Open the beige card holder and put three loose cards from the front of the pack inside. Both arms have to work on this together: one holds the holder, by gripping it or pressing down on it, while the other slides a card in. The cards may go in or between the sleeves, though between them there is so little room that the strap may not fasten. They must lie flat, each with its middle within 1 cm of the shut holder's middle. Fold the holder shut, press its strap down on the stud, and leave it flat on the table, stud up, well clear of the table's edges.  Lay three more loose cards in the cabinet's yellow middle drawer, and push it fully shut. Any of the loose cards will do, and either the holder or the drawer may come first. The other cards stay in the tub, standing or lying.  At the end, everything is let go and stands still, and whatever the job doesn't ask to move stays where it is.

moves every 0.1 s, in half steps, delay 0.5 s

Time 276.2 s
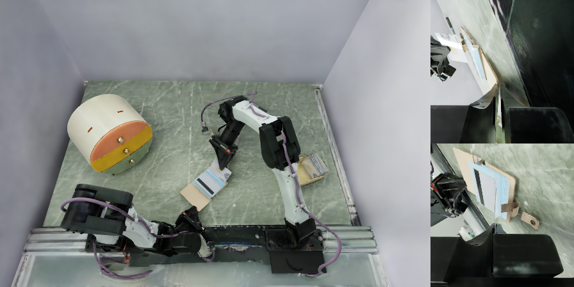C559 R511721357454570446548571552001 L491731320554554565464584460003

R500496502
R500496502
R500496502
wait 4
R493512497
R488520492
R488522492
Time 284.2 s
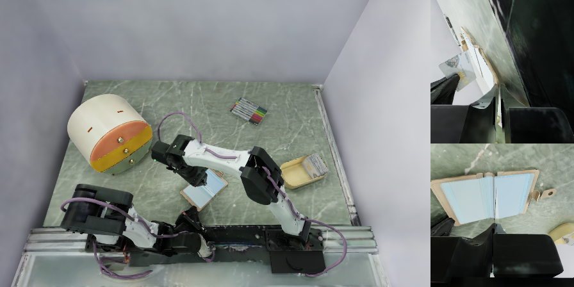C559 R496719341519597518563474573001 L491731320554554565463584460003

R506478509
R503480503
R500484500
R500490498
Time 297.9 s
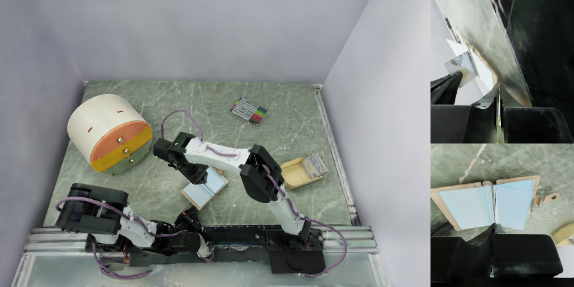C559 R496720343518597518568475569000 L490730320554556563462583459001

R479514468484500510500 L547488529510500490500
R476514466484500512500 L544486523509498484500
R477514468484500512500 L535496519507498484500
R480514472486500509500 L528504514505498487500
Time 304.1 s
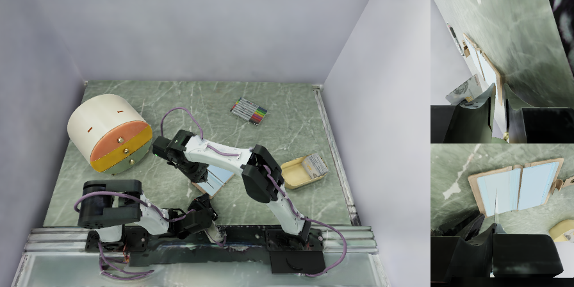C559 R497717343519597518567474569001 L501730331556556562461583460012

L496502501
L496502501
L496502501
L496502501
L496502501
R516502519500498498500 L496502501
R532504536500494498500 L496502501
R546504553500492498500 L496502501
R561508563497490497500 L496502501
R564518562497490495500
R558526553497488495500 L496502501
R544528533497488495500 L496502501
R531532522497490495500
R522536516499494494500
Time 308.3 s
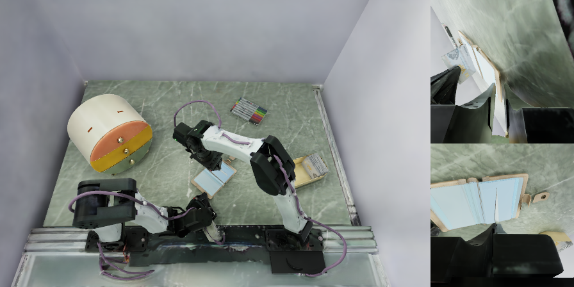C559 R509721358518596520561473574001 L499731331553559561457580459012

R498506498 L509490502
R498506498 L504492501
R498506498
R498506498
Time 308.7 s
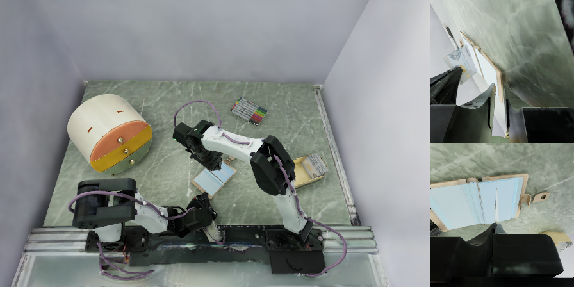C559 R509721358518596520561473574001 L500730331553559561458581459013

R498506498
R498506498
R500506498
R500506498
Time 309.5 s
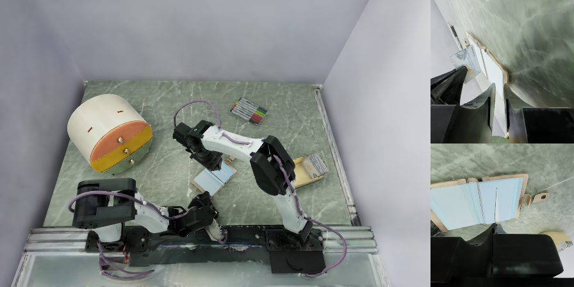C559 R509721358518596520561473574001 L501728332554557562461582459013

R498506498 L490510502459500537500
R497506497 L472538496453502549500
R498506498 L465554489450504554500
R498506498 L464558485448504554500
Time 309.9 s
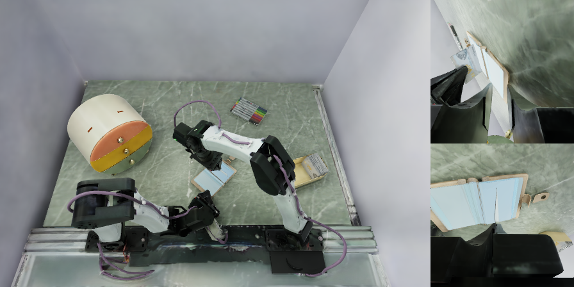C559 R509722358518596520561473574001 L502727332554557562460582458032

R500506498 L464564483449506556500
R500506498 L461566482447506557500
R498506498 L459562480446506555500
R498506498 L460560478448504552500
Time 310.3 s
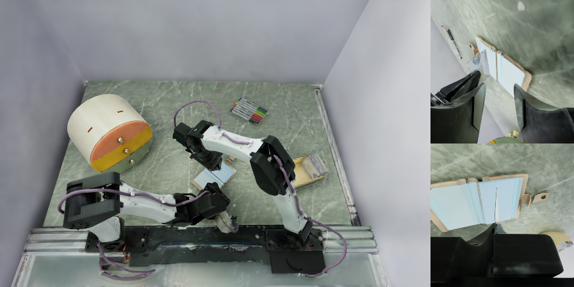C559 R509722358518596520561473574001 L507720335548569554456572447043

R497506497 L460558478449504550500
R498506498 L460560476458506542500
R500506498 L458558476466506534500
R500506498 L458552474473506528500
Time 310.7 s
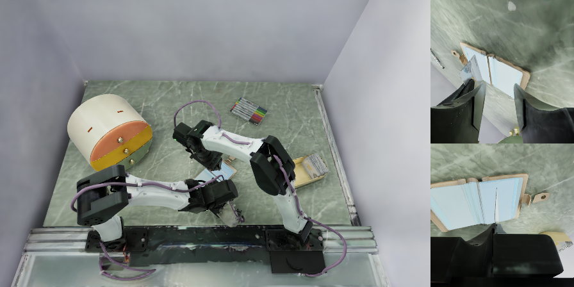C559 R509722358518596520561473574001 L508723336535585539445552435043

R498506498 L467540479480506521500
R497506497 L474532483483506516500
R497506497 L477528487486504513500
R498506498 L477526489486504513500
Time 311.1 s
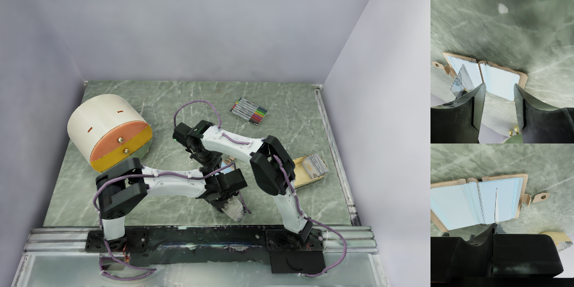C559 R509722358518596520561473574001 L508726337521594525439533428043

R500506498 L477526489488504513500
R500506498 L479524490488504513500
R498506498 L484516491491504508500
R497506497 L486514491493502508500
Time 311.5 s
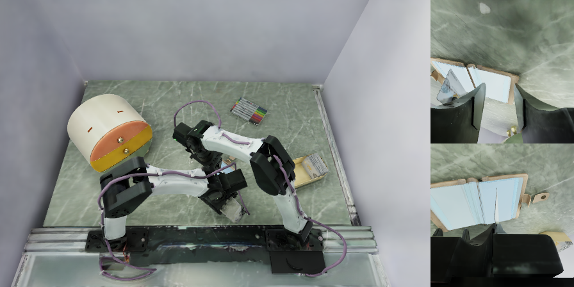C559 R509722358518596520561473574001 L506729336517596521437527427043

R497506497 L486512491495500505500
R497506497 L488512492497500505500
R500506498 L488512492
R500506498 L488510492
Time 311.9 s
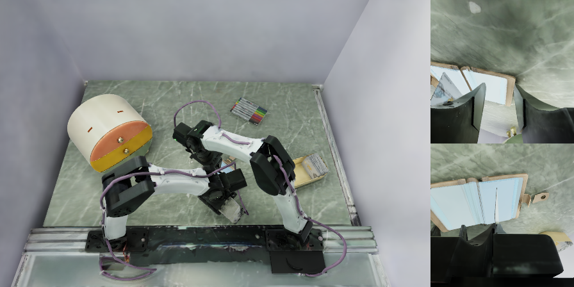C559 R509722358518596520561473574001 L505730335514597517436522427043

R500506498 L488510492
R497506497 L488510492
R497506497 L488510492
R497506497 L488510492
R500506498 L490510494
R500506498 L490510494
R500506498 L490510494
R497506497 L490510494
R497506497 L490510492
R497506497 L490508494
R498494498 L488496492
R498484498 L488484492500500502500
R489482488 L488480490512500491500
R479480480 L487478488522500481500
R480480482 L487480488523498483500
R473480477 L488482492525496484500
R473480477 L495484497523496485500
R468478476497502507500 L512474508527496476500
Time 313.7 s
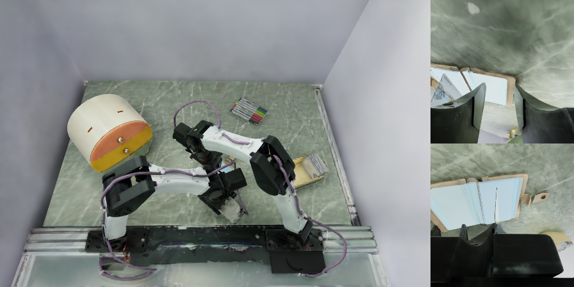C559 R509722358518596520561473574001 L505730335515597517435522427043

R468478476497502507500 L513474505525496474500
R471478480498502509500 L516476507520494479500
R474478485498502509500 L513476505527494472500
R479478486498502509500 L513474503534494466500
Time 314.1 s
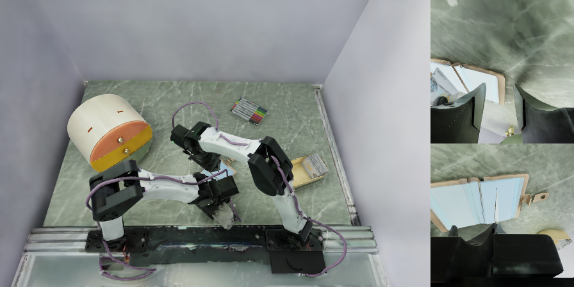C559 R508722357520596521561471574001 L501731333520595524435531431043

R479478488498502509500 L513474501542494458500
R479478490498502509500 L513472503544494456500
R479478490498502509500 L514474507533492464500
R482478492500502508500 L514478507519492473500
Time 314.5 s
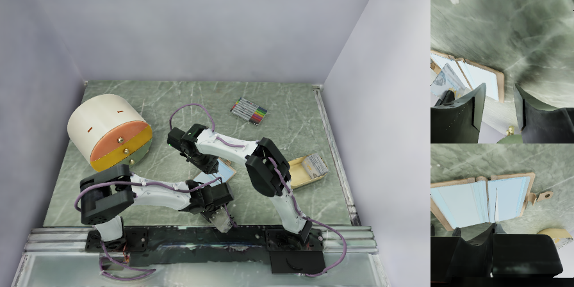C559 R507722355521596521560471574000 L500730332526591532437542434043

R491480498 L518480506508494482500
R501482504 L515482505505496487500
R506484507 L515482505503496487500
R506484507 L515482505503496487500
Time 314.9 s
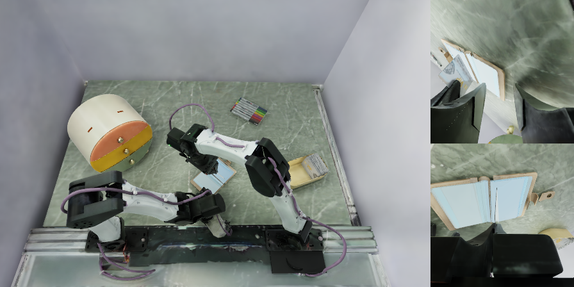C559 R506722354520596519561472574000 L500729331539579547444561444043

R504486507 L515482503504496489500
R504488507 L515482503504496489500
R502488508 L515484503504498489500
R502490508 L515484503504498489500
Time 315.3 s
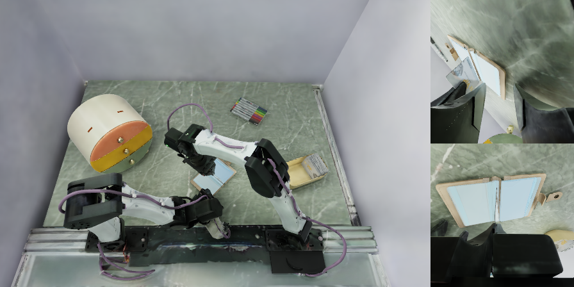C559 R503721352518597517563475574000 L500728331542575551447566447043

R501490506 L513484503502498491500
R501490504 L511486504503500493500
R501494504 L511486504
L511486504
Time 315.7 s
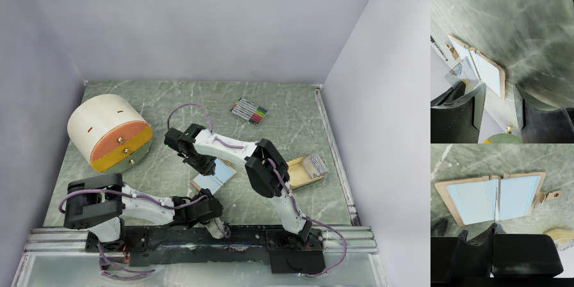C559 R503721352518597517562475574001 L500728331542575551448566446043

L509488502
R500504500 L507488503
R500504500 L507490503
R500504500 L505490503
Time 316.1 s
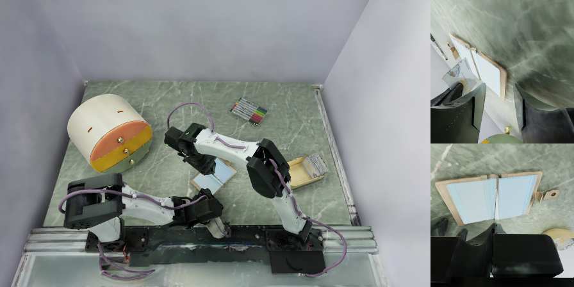C559 R503719352517597519563475574001 L500728332543574552450567446043

R500504500 L505490503
R500504500 L505490503
R500504500 L505492503
R500504500 L502494502
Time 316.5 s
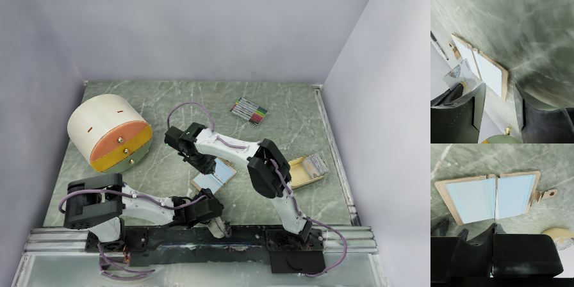C559 R503719353517597519563474574001 L501728332544573552451568446043

R500504500 L502496502
R500504500 L502496502
L502496502
L502496502
L502496502
hold
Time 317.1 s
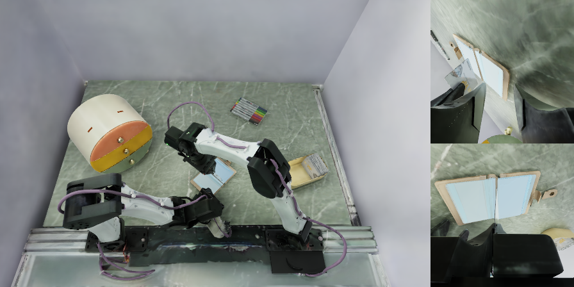C559 R503719353517597519563474574001 L501727332545573552451569446043

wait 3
R504506501 L500512500507500494492
R507508503 L500522502512500489492
R509510502500502498500 L498526500514500489484
R513512503 L488540501509498496484
R513514503498504498500 L486542501504498501484
R515516503 L488538501502498502485
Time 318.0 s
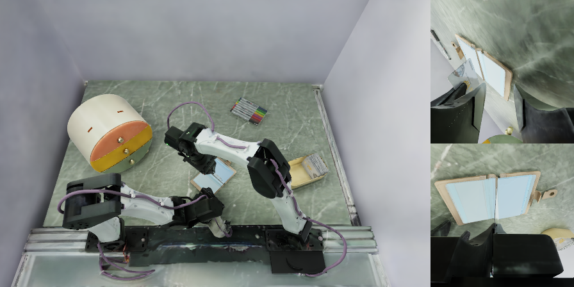C559 R503719353517597519562474574001 L501726332545572553452569447042

R513514501 L484540499501500504487
R510512500 L481546498500500508489
R506510499 L479548496500500508493
R505508497 L479542496498500509500
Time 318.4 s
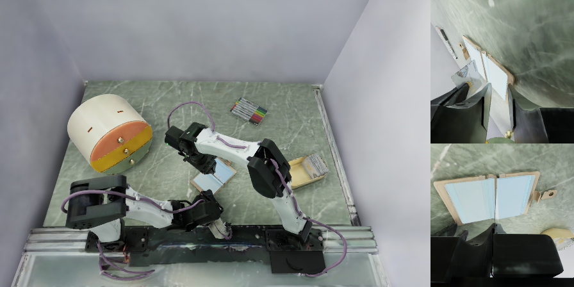C559 R504719353517597519563474574001 L503727332550566556457576451022

R505508497 L477536497498500509500
R505508497 L479530496498500509500
R505506497 L478530494498500509500
R504504499 L478532494498500509500
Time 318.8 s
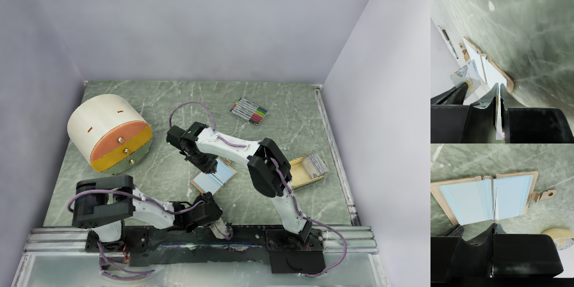C559 R505720354518597519563474573001 L504729333551564557458577452001

L476532495498500509500
L479528496498500509500
L483524496498500509500
L482524494496502511500
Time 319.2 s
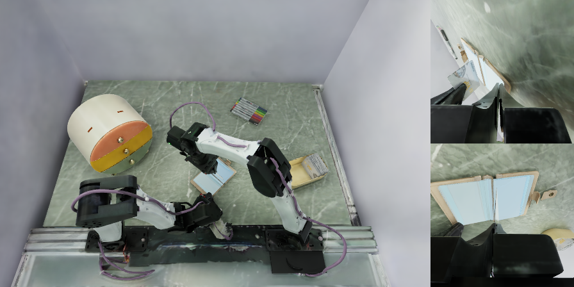C559 R505720353518597518563474573001 L504730333551564558459577452000

L484524493496502511500
L484524493494502510500
L484522493494502510500
L482522494494500510500
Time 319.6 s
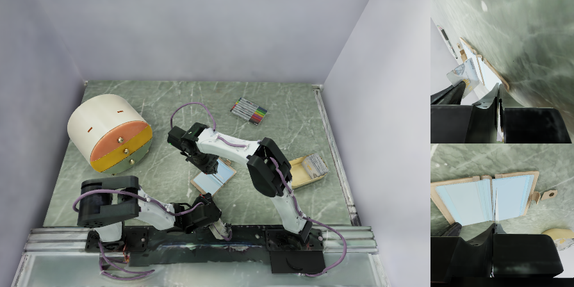C559 R506721354519597518563474573001 L504730333552563558459578453000

L484522493494500510500
L485520495496500509500
L487520495496500509500
L487518495496500509500
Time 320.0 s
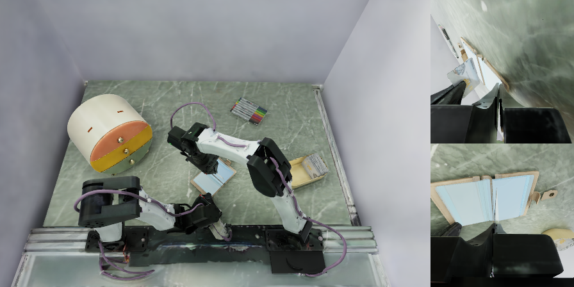C559 R506721354519597518563474573001 L504731333552562559459579454000

L487518495496500509500
L487518495496502509500
L487518495496500509500
L485520495496500509500
L485520495496500509500
L487520495496500509500
L487518495496500509500
L487518495496500509500
R500500498500502500500 L487518495496502509500
R500502498 L487518495496502509500
R500504498500502498500 L487518495495500507500
R500506500 L485520495494500510500
R502508500 L487518495496500509500
R500508500 L487518495496502509500
R500508500 L487518495495500507500
R500508500 L487518495493500508500
R500508500 L487518495496500509500
R500508500 L487518495495500507500
R500508500 L487518495495500507500
R500508500 L487518495494502510500
R500508500 L487518495494500510500
R500506500 L487518495496500509500
R500506500 L487518495494500510500
R500506500 L487518495494500510500
R500506500 L487518495494500510500
R500506500 L487518495496500509500
R502504500 L487518495496502509500
R502504500 L487518495494502510500
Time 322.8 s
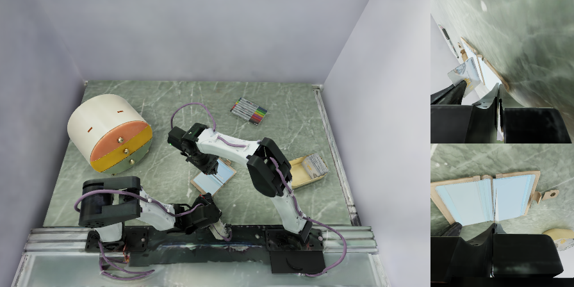C559 R506721353519597518564474573001 L504731333552562559459579454000

L487518495494500510500
L487518495494500510500
L487518495494502510500
R500500502 L487518495494500510500
R503500505 L487518495494502510500
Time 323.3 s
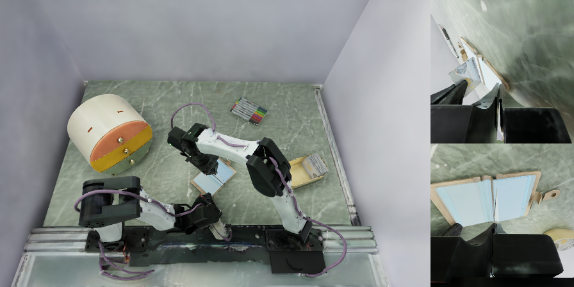C559 R506722353519597518564474572001 L504731333552562559459579454000

R504500507500500498500 L487518495494500510500
R504498511 L487518495494502510500
R504498511 L487518495494500510500
R503498512 L487518495493500508500
R503498512 L487518495493500508500
R503498512 L487518495496502509500
R503498512 L487518495494502510500
R503498512 L487518495493500508500
R501498512 L487518495493500508500
R500498510 L487518495494500510500
R501498506 L487518495494502510500
L487518495494500510500
L487518495494500510500
L487518495493500508500
L487518495494500510500
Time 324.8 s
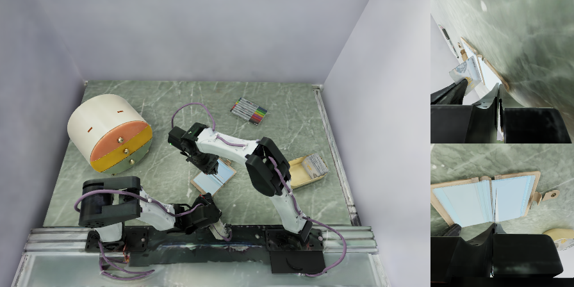C559 R506722354520597517564474572001 L504731333552562559459579454000

R501498504 L487518495494502510500
R504500507 L487518495494500510500
R504500507 L487518495494500510500
R504500507 L487518495493500508500
R504500507 L487518495493500508500
R504500507 L487518495493500508500
R504500507 L487518495494500510500
R504500507 L487518495494500510500
R503500505 L487518495494502510500
R503500505 L487518495493500508500
R503500505 L487518495493500508500
R503500505 L487518495494502510500
R501500506 L487518495494500510500
R501500506 L487518495493500508500
R501500506 L487518495493500508500
R503500505502500500534 L487518495494500510500
R503500505502500500534 L487518495493500508500
R500500502502502500527 L487518495493502508500
R492500483 L487518495493500508500
R489500476 L487518495493500508500
R489500476 L487518495494502510500
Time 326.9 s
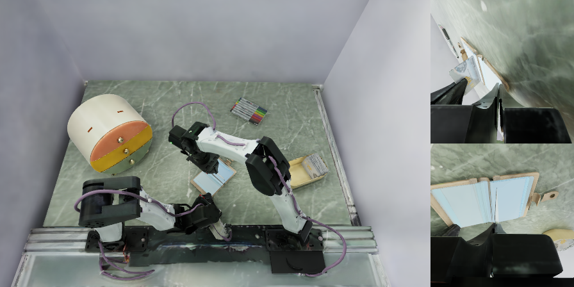C559 R507722355520597517564475573003 L504731333552562559459579454000

R489500480495502503500 L487518495493500508500
R489498480497502505500 L487518495493500508500
R489496480497502505500 L487518495493500508500
R488500480 L487518495494500510500
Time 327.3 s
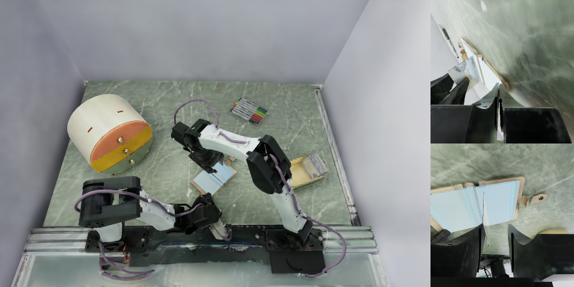C559 R509722359521596519564472572033 L504731333552562559459579454000

R487506478 L487518495493500508500
R488510480 L487518495493500508500
R490516482 L487518495493500508500
R490520482 L487518495494502510500
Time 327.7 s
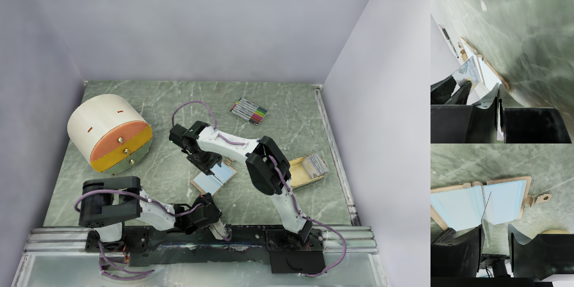C559 R507722357520596519563472572033 L504731333552562559459579454000

R490526484 L487518495493500508500
R493522487 L487518495493500508500
R494522489 L487518495493500508500
R494520491 L487518495493502508500
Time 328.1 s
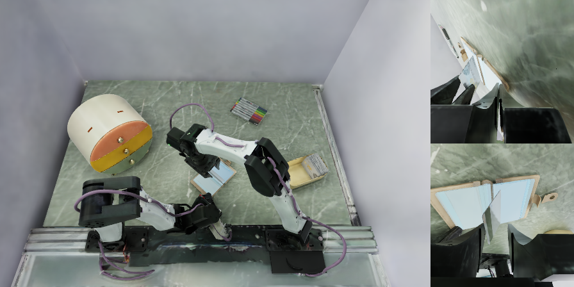C559 R505723354519596519563473572033 L504731333552562559459579454000

R494520491 L487518495493500508500
R494522491 L487518495493500508500
R494524489 L487518495494502510500
R494522491 L487518495494500510500
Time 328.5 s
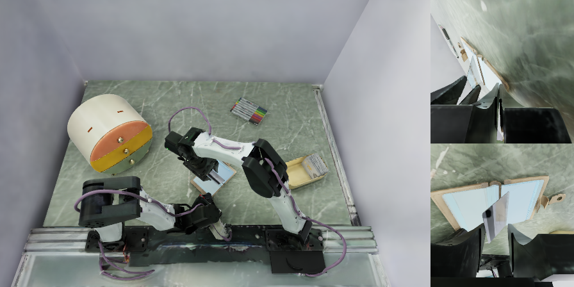C559 R504725352520596519563473572033 L504731333552562559459579454000

R496518491 L487518495493500508500
R499512494 L487518495493500508500
R499508494 L487518495493500508500
R499506496 L487518495494502510500
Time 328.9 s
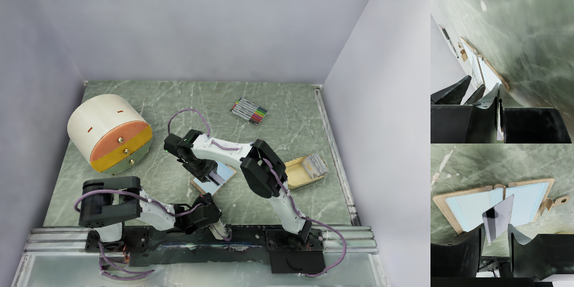C559 R503727351519596519564473572033 L504731333552562559459579454000

R501506496 L487518495493502508500
R501506496 L487518495493500508500
R501504496 L487518495493500508500
L487518495494502510500
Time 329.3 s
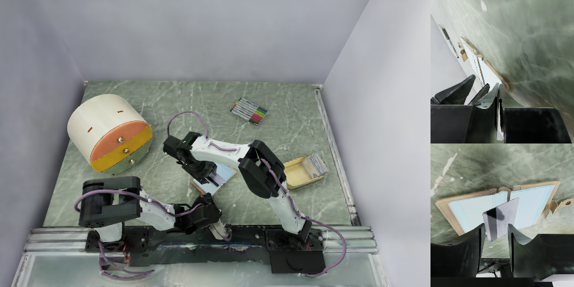C559 R502728351519596519564473572033 L504731333552562559459579454000

L487518495494502510500
L487518495493500508500
L487518495493500508500
L487518495493500508500
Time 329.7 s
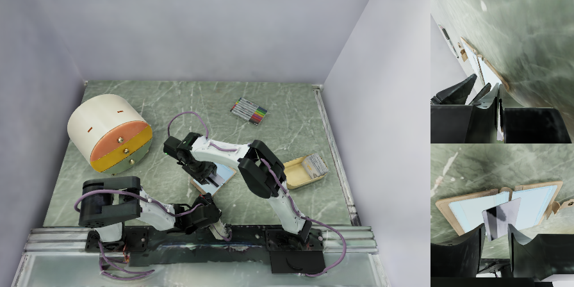C559 R502729350519596518564474572033 L504731333552562559459579454000

L487518495493502508500
R498500498 L487518495493500508500
R497498497 L487520495494500510500
R497498497 L487518495493500508500
L487518495493500508500
L487518495493500508500
L487518495493502508500
L487518495493500508500
L487518495493500508500
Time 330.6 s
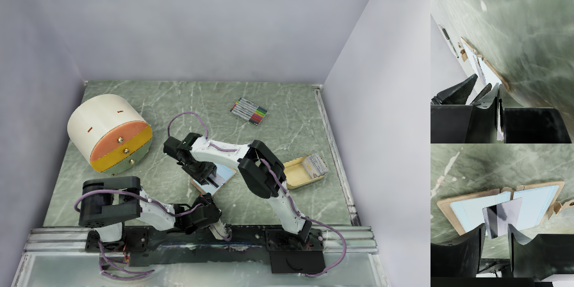C559 R502729350519597518564474572033 L504731333552562559459579454000

L487518495493500508500
L487518495493500508500
L487518495493500508500
L487518495493500508500
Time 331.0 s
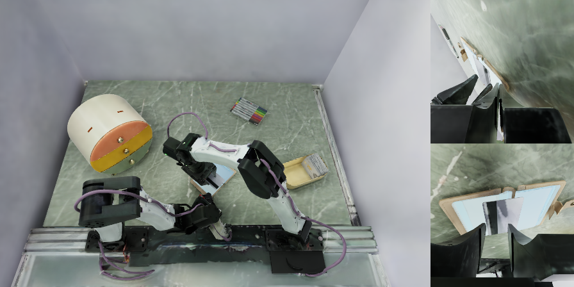C559 R502729350519597518564474572033 L504731333552562559459579454000

L487518495493500508500
L487518495493502508500
L487518495493500508500
R502500508500498502510 L487518495493500508500
R506502511500498502510 L487518495493500508500
R512500518500498502508 L487518495493500508500
R519500521 L487518495493500508500
R525500523 L487518495493502508500
R530500526 L487518495493500508500
R530496526 L487518495493502508500
R530492526 L487518495493502508500
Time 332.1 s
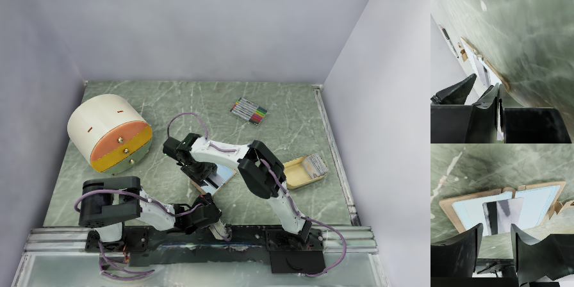C559 R502729350519597518564474572043 L504731333552562559459579454000

R533492530 L487518495494500510500
R535490531 L487518495494500510500
R530490526 L487518495493500508500
R528490525 L487518495493502508500
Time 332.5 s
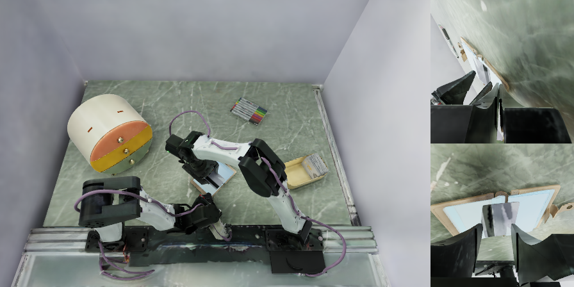C559 R503730352518597517564475572043 L504731333552562559459579454000

R525492523504496499500 L487518495493500508500
R523492524506496499500 L487518495493500508500
R528492527 L487518495493500508500
R529492529 L487518495493502508500
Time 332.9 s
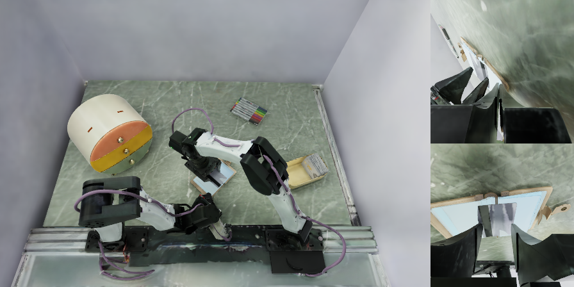C559 R506730354518597516564476573043 L504731333552562559459579454000

R529492529 L487518495493500508500
R526492527 L487518495493500508500
R523492522 L487518495493502508500
R520492518 L487518495494502510500
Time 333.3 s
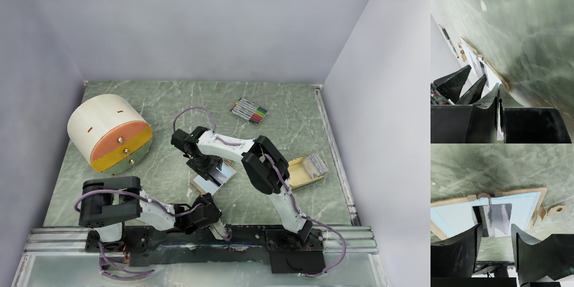C559 R507730356518597516564476573044 L504731333552562559459579454000

R520492516 L487518495493502508500
R520492516 L487518495493500508500
R520492516 L487518495493500508500
R518492517 L487518495493500508500
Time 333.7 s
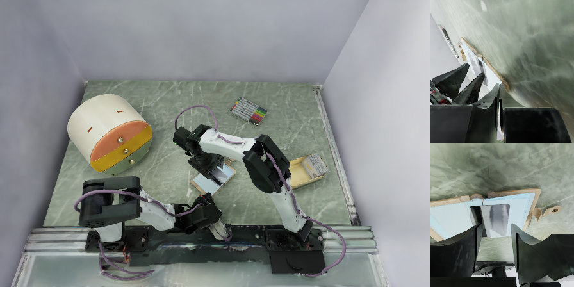C559 R508730357518597516564476573044 L504731333552562559459579454000

R515492513 L487518495493500508500
R508496507 L487518495494502510500
L487518495493500508500
L487518495493500508500
